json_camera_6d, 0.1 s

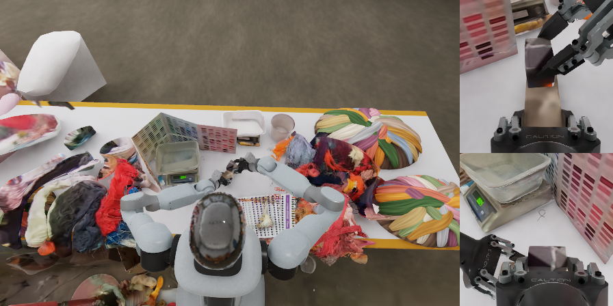R 8 76 1429, -61 3 79, 51 -74 43, 59. L -12 145 1485, 40 -14 91, 81 51 -28, 56. Camera 1378, 2 -50 -87
{"right": {"position": [0.008, 0.076, 1.429], "rotation": [-0.599, -0.669, -0.440, 0.513, -0.743, 0.430], "gripper": 0.059}, "left": {"position": [-0.012, 0.145, 1.485], "rotation": [0.423, -0.848, -0.320, 0.815, 0.511, -0.275], "gripper": 0.056}}

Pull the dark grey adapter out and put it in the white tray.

{"right": {"position": [0.018, 0.069, 1.427], "rotation": [-0.589, -0.684, -0.430, 0.538, -0.729, 0.423], "gripper": 0.041}, "left": {"position": [-0.013, 0.145, 1.486], "rotation": [0.423, -0.847, -0.321, 0.814, 0.511, -0.275], "gripper": 0.083}}
